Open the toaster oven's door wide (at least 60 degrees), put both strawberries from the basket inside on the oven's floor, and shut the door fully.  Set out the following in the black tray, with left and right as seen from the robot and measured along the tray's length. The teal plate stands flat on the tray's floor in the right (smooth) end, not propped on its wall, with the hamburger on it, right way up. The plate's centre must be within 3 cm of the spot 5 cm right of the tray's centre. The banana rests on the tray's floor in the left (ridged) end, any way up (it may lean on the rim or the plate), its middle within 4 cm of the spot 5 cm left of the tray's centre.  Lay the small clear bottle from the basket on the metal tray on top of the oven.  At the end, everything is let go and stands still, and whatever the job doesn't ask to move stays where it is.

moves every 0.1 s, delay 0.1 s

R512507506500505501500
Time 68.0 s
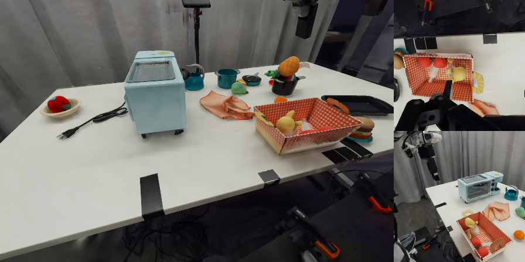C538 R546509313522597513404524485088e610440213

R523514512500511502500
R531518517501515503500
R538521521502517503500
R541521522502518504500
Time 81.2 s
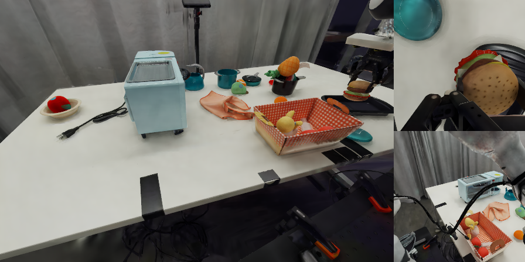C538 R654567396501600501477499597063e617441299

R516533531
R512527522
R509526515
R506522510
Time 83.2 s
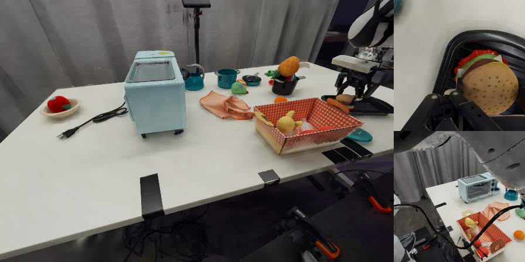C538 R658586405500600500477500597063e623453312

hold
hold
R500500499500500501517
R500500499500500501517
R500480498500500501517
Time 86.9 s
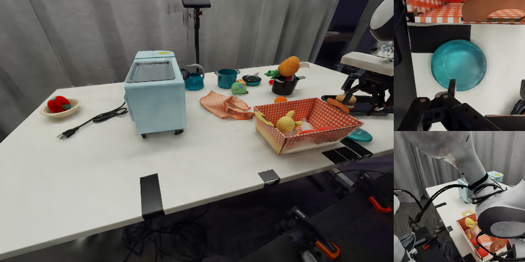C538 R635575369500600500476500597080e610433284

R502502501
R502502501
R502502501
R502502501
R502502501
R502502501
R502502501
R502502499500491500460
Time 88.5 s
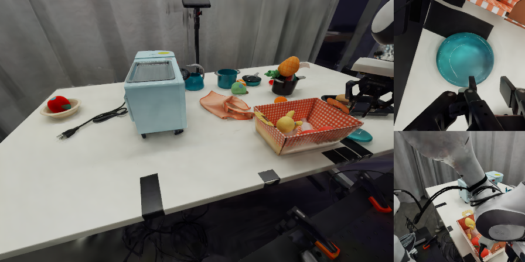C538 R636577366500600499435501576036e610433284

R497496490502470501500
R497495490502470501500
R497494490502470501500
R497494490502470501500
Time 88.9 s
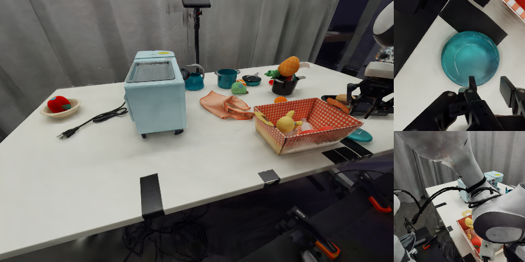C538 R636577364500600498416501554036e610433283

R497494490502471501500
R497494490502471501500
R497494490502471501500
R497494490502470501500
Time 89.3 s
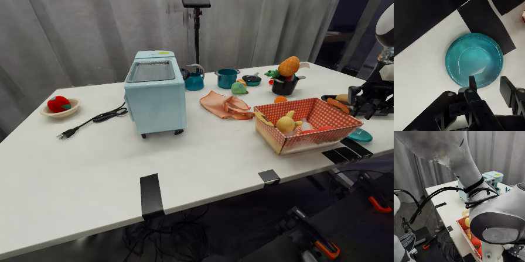C538 R636578362501600498404501528036e610432282

R497494490502470501500
R497494491502471501500
R497494491502471501500
R497494491502471501500
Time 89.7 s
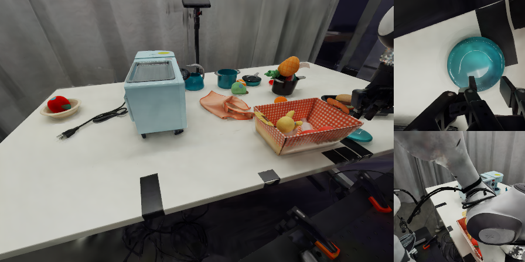C538 R636578360501600498400501500036e610432281

R497494491502470502500
R497494491502470502500
R497495492503471502500
R497495492503471501500
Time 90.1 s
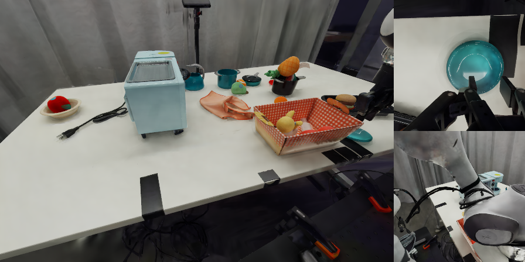C538 R636578358501600498404500471036e610431280

R497495492503471501500
R497494492502471501500
R497494493502471501500
R497494493502471501500
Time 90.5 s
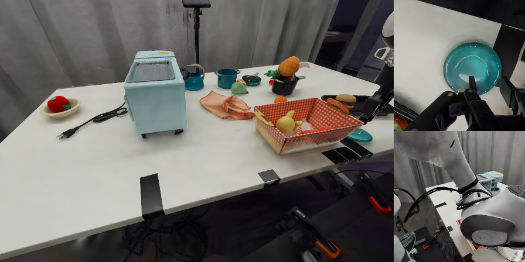C538 R636578357501600498417500445036e609431279

R498494493502471502500
R498495493502471502500
R498495493502471502500
R498495493502471501500
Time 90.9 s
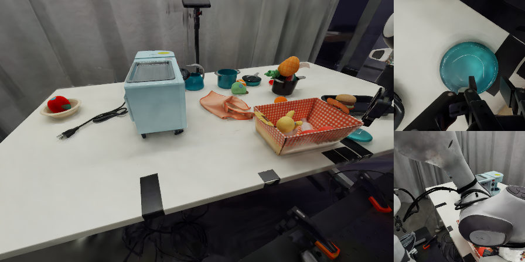C538 R636578355501600498436499423036e609431278

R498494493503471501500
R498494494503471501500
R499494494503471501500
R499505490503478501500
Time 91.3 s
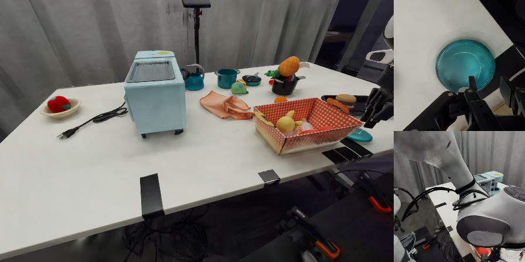C538 R635579354501600498460498408036e609431278

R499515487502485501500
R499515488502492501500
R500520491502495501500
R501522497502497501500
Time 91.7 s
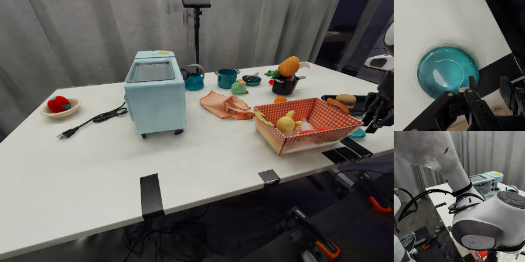C538 R635582351501600498471499404036e610431279

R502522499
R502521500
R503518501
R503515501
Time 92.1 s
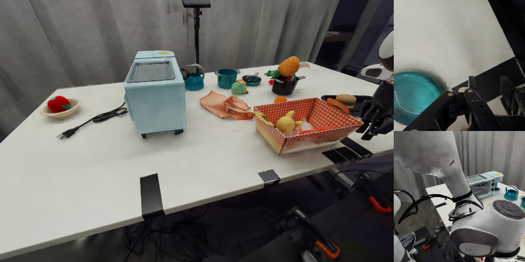C538 R634589350501600499472499404036e611433284

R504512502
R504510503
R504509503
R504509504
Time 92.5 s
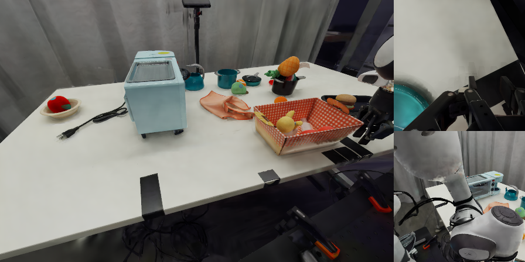C538 R634592349500600499472499404036e613435287

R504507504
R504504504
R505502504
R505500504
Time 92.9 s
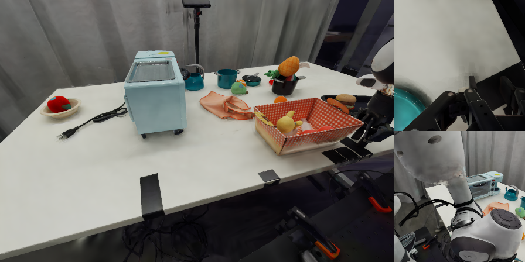C538 R634594349500600499472499404036e613435289

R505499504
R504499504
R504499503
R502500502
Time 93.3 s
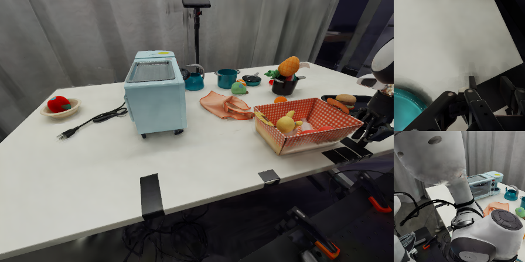C538 R635594350500600500473500404036e614436289

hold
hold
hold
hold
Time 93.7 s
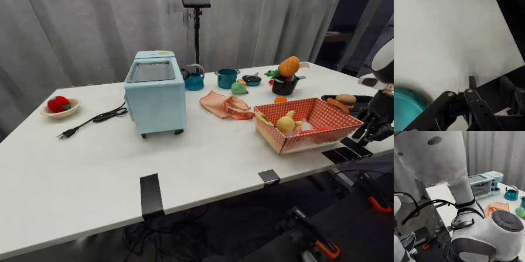C538 R635594350500600500473500404036e614435289

hold
R499485506500498500500
R498470512500495500500
R496469521500488500500
R493471528499482501500
R490479532499478501500
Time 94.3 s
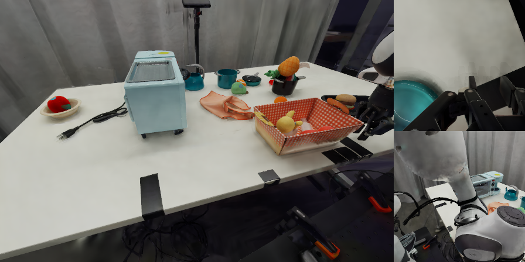C538 R636589356500600502481502402036e613435288

R489488535498477500500
R490495535498476500500
R491501533497477500500
R493505524497482500500
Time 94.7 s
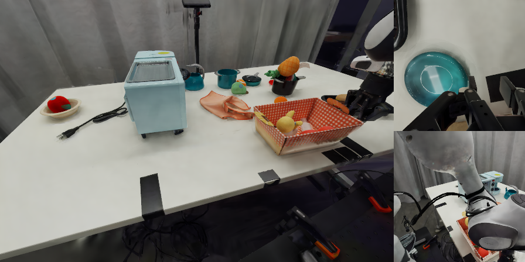C538 R633585367500600503504503400036e613435289

R495512516497488500500
R497516509497492500500
R497517505497495499500
R498515504498496499500
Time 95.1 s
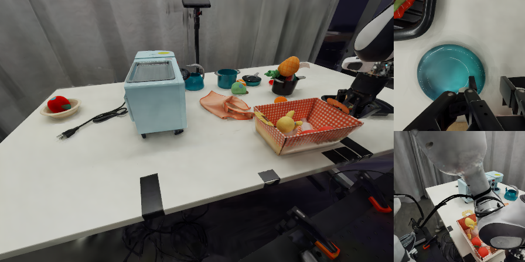C538 R633588371499600501513502401036e614438294

R498513504498497499500
R498511505499497499500
R498510505499497499500
R497510505500497499500
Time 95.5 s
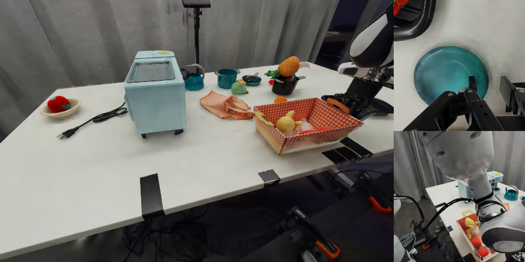C538 R633592372498600500515500401036e616440298

R497509505500497499500
R497506504
R497503503
R497501502
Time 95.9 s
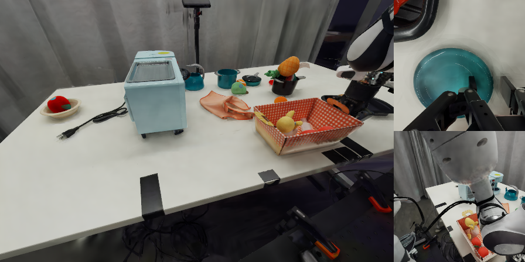C538 R633594372498600500516501401036e616441299

R497500502
R497500501
R498500501
hold
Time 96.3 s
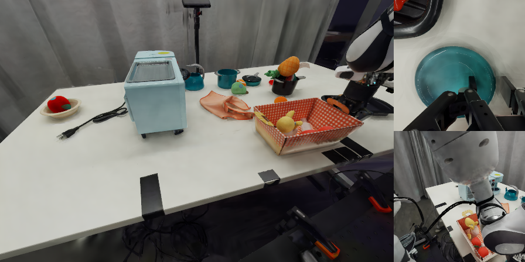C538 R632594373499600500519500402036e616442300

hold
hold
hold
hold
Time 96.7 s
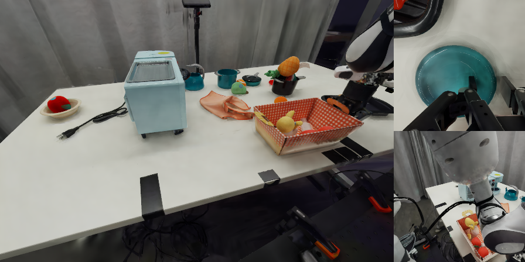C538 R632594373499600500518500402036e616442300

hold
R500500500500500500465
R500500500500500500465
R500500500500500500467
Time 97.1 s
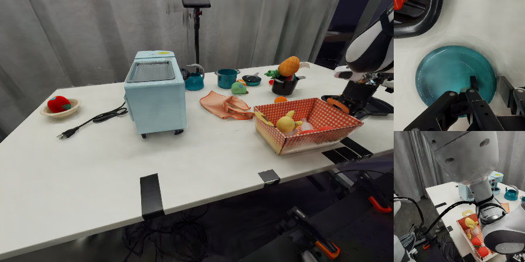C538 R632594373499600500518501402022e616442300

R500500499500500500478
R500501497499500500480
R500501497499500500480
R500501497499500500480
R500501497
R500501497
R500501497
R500501497
R503480498
R506458498
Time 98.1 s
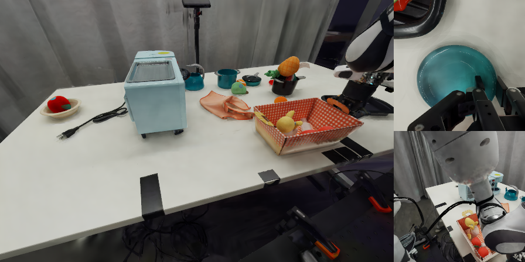C538 R632594373499600500518501402020e616441298

R509438499
R511423501501500500482
R508437500501500500485
R504456500502500501488
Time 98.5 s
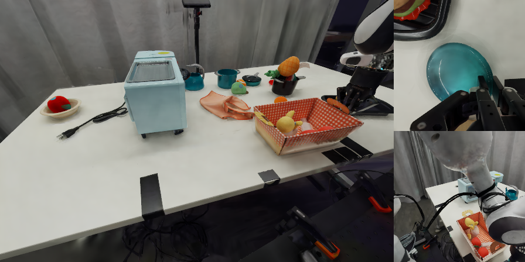C538 R635579374501600498517498401013e613437292

R500476499502499502488
R498490499502499502488
R498495498
R498494499
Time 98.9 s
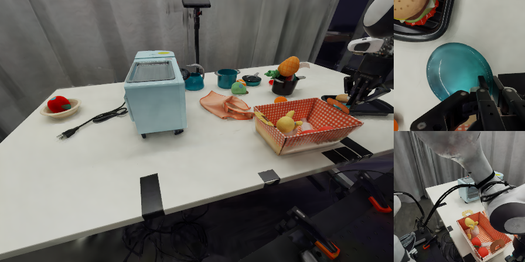C538 R635575373501600499516498401013e612434287

R499493500
R500493501
R500494500
R500497500
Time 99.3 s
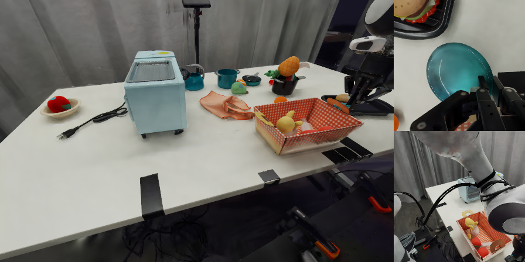C538 R635573373500600500517500402013e612434286

hold
hold
hold
hold
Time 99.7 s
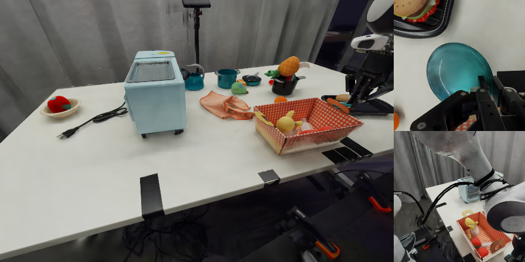C538 R635573373500600500518500402013e611433285

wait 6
R515483505501504500490
R530465510503507499490
R542460514504511499490
R547461515504514499490
R539470512503513500490
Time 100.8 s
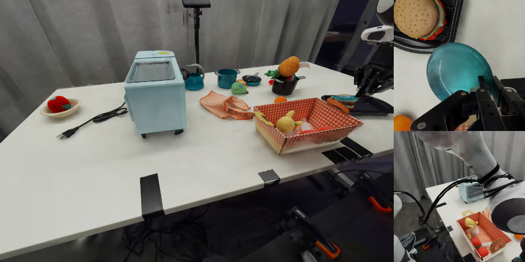C538 R645565377501600506510506401013e612433283

R537483513504517499490
R536493515505520499490
R539502519507523499490
R543510523508523499490
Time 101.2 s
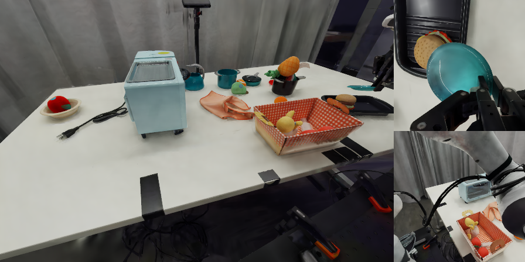C538 R656560381504599512493512401013e614433283

R536513521506519499490
R535519523506519499490
R535522525506520499490
R530520523506517499490
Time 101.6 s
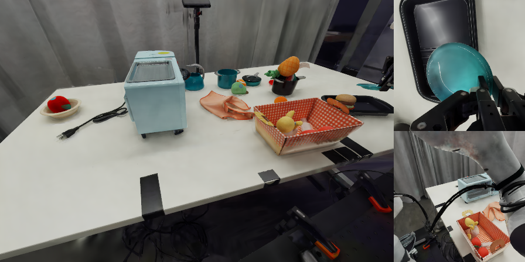C538 R667563385509598518474520405013e618435287

R530524524506519499490
R531528525508522499490
R523523521506517499490
R520530521505514499490
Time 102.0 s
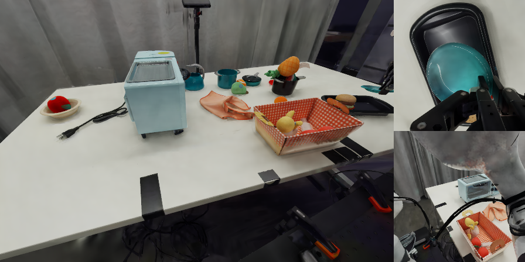C538 R675570390513596524458527414013e622440294

R516534522504513499490
R515536523504512499490
R510537521503510499490
R507535518502508499490
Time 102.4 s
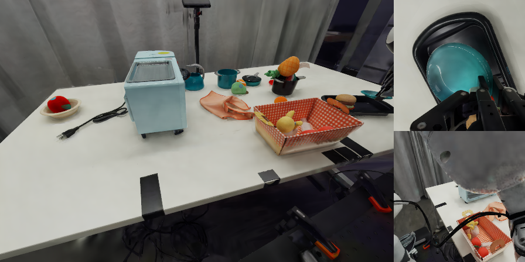C538 R679579394517595526449531420013e625445301

R504530515501506499490
R502525514501505499490
R502519512501504499490
R502515511501503499490
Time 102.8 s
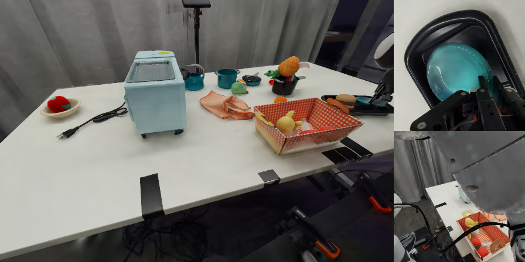C538 R679587396518595527445532423013e627450306

R502513510
R502512509
R501512509500503499490
R500513509500503499490
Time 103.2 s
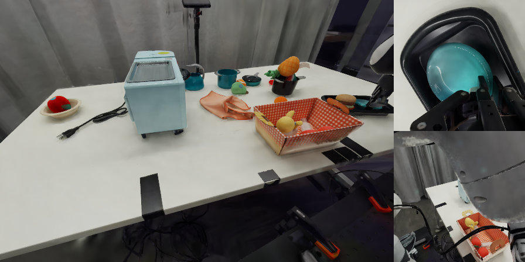C538 R679590396518594527445533423013e627452309

R500511508
R500508508
R501505507
R502503506
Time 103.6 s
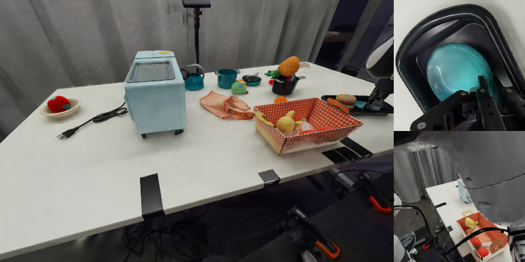C538 R679592397519594527444533424013e627453310

R502503506
R501503505
R500503505
R500503504
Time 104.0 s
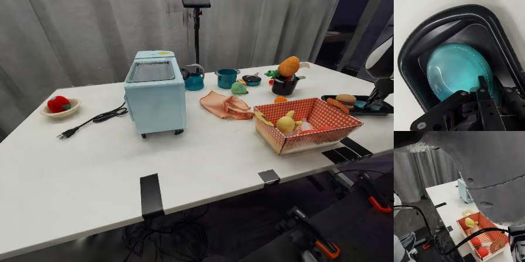C538 R680592398520594527443534425013e627454311

R500503501
R500502499
R500502498
R500502497
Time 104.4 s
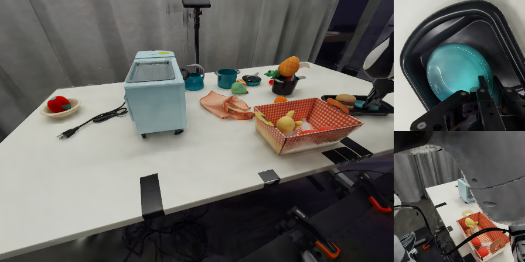C538 R680592399520594527443534425013e627454312

R500502497
R500502497
R500502497
R500502497
R500502497
R500502497
R500502496499500500515
R499501495499500500515
R499501495499500500515
R499496498501500500506
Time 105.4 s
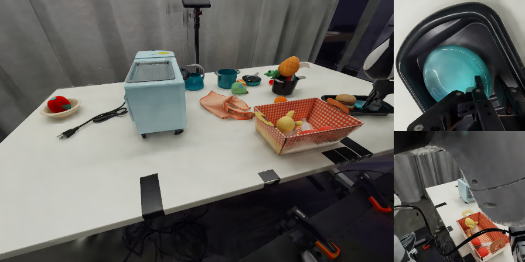C538 R680593398520594526443533425028e627454312

R496477498500503501500
R495458498499507503500
R486441502497513505500
R476427508497517507500
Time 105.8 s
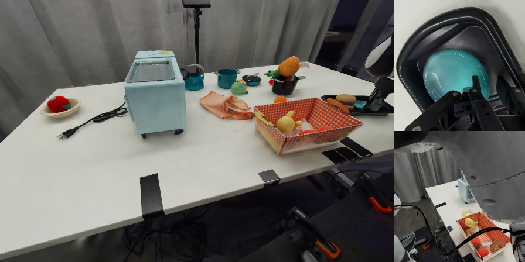C538 R680589397519596522437529428028e624452310

R471435511497520507500
R471449510497521508500
R475465508497522508500
R480476507497523508500
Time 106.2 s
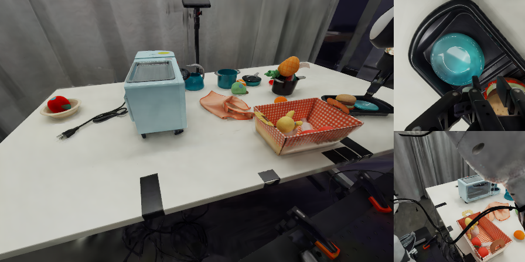C538 R672575399514598513421520442028e618446305

R481480509497523508500
R480481511497523508500
R479482513498522507500
R480484514498519507500
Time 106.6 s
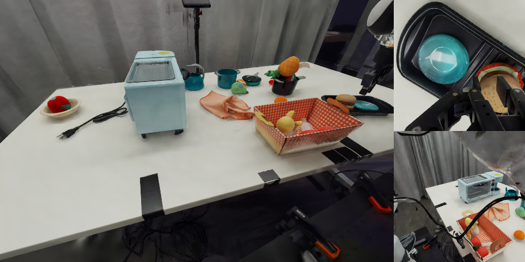C538 R666572399508600505408510461028e616446305

R482487514499516506500
R485489513499513505500
R488491513500511503500
R489491512500510503500
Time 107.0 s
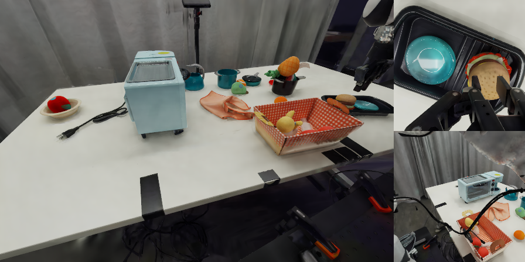C538 R662570401503600501403504475028e615446306

R489491512500509503500
R489490512500508503500
R491490512500507503500
R494491511501505502500
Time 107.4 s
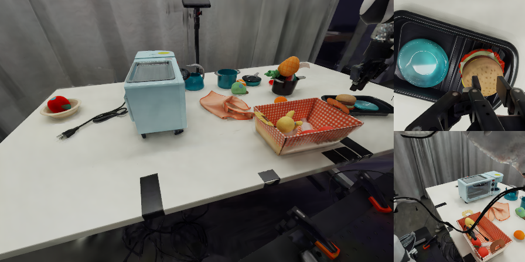C538 R659570402500600499401500484028e615447307

R496491510502503501500
R498492509
R498492508
R498492508
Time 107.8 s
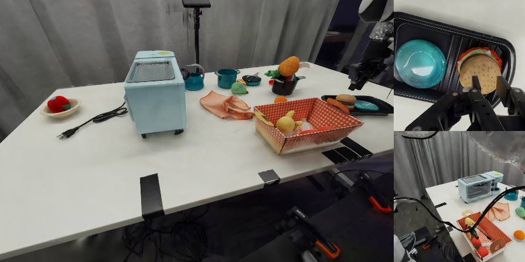C538 R658570402500600499401499486028e615447308

R498492507
R498494505
R499496502
hold
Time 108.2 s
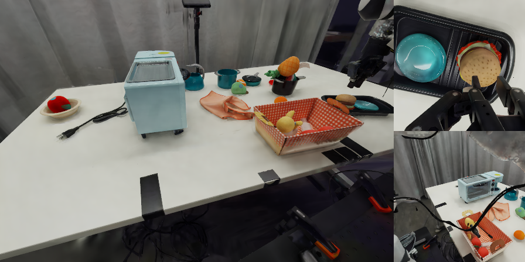C538 R658568405500600500401500486028e614447308

R500499498
R500499498
R499500498
R499500498
R499500498
R499500498
R499500498
R499500498
hold
R499503498500499500540
R500507498500499500540
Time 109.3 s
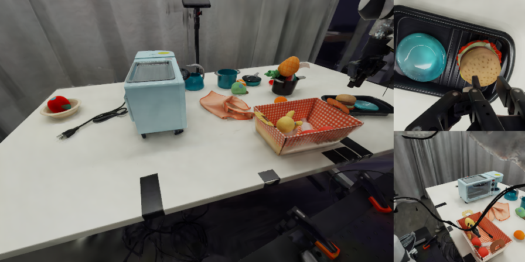C538 R658568404500600500401500486030e614447308

R500510499500499500540
R501512500500499500540
R502514502501499500538
R502516504501499499528
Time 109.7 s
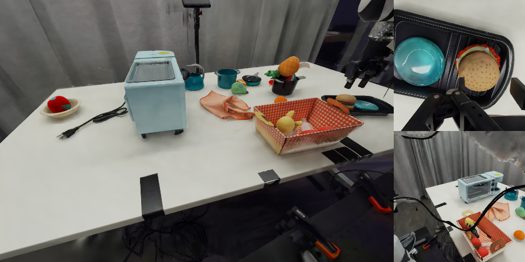C538 R658570403499600499401499487070e614447308

R503519505501499499518
R504521506502499499509
R503526507
R503529507
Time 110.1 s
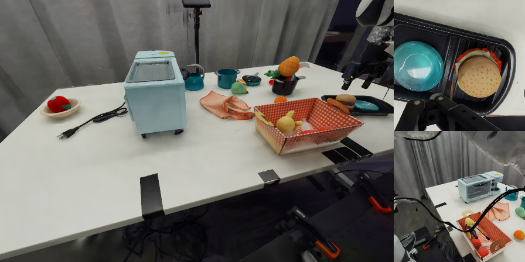C538 R658574402499600498401499487088e615449309

R503529507
R503527507
R504523508
R504520508
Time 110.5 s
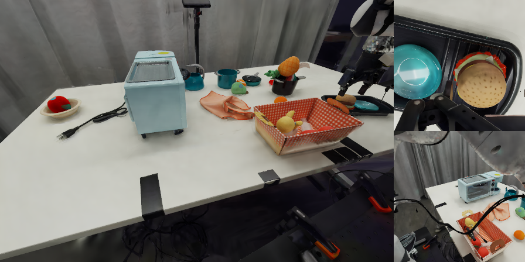C538 R658580402500600498401499488088e615451312

R504517508
R504516508
R504516508502498500500
R504515508
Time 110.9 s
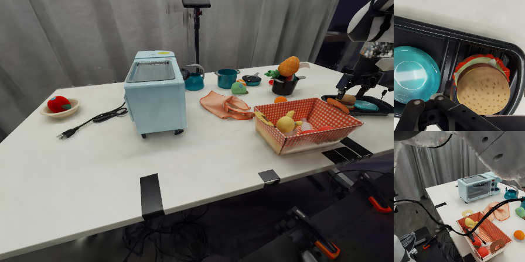C538 R658583402500600498401500488088e615452313

R504513508502498500500
R504510509503498500500
R504508509503498500500
R504506509503498500500
